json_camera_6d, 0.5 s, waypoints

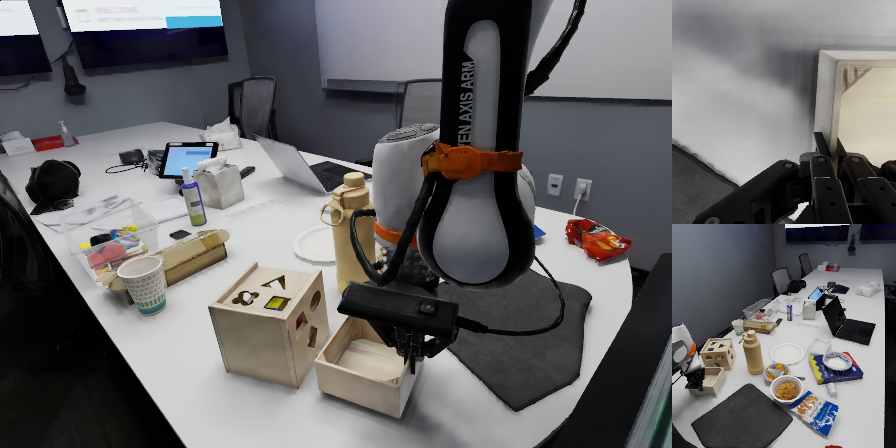R 112 207 577, 9 90 42, -89 -12 45, 6. Camera 495, -9 -90 -42
{"arm": {"position": [0.112, 0.207, 0.577], "rotation": [-0.453, 0.410, -0.792, -0.887, -0.119, 0.446], "gripper": 0.006}}

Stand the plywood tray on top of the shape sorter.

{"arm": {"position": [0.092, 0.065, 0.514], "rotation": [-0.442, 0.413, -0.796, -0.893, -0.112, 0.437], "gripper": 0.000}}
